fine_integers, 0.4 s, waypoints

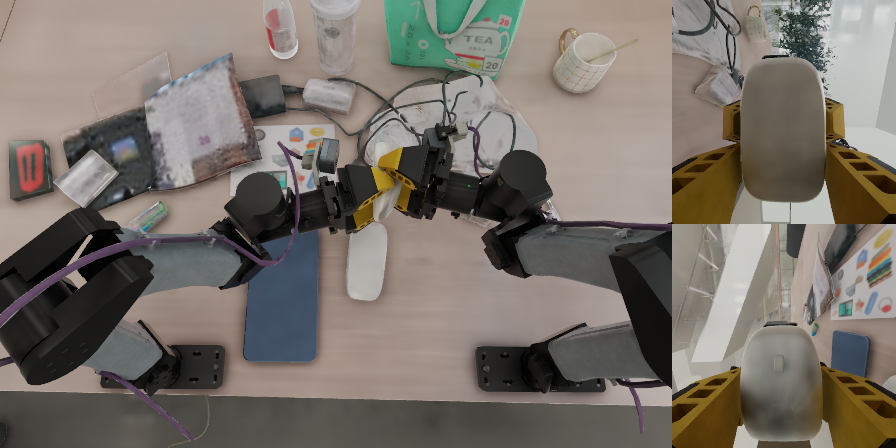R 271 -51 177, 27 96 -1, -3 0 -100, 66. L 241 -47 178, 26 -97 -1, 1 -1 100, 68. Camera -1 5 752, 32 2 -95, 1 -100 -2
27131,-5144,17726,-15669,2311,-1909,6562,24104,-4747,17768,15725,2145,1962,6842

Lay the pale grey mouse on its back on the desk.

27189,-5039,17768,-15671,2302,-1916,9258,24075,-4842,17753,15737,2140,1966,5218
